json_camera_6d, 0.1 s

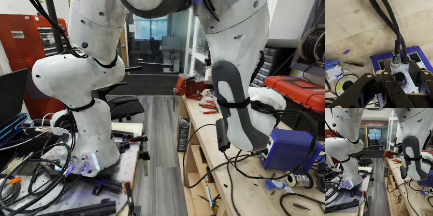R 379 173 624, 58 68 46, 18 -65 74, 33. Camera 480, 3 -89 -45
{"arm": {"position": [0.379, 0.173, 0.624], "rotation": [-0.797, 0.341, 0.499, 0.183, -0.650, 0.738], "gripper": 0.033}}

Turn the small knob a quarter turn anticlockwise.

{"arm": {"position": [0.383, 0.170, 0.621], "rotation": [-0.795, 0.350, 0.495, 0.177, -0.646, 0.742], "gripper": 0.033}}
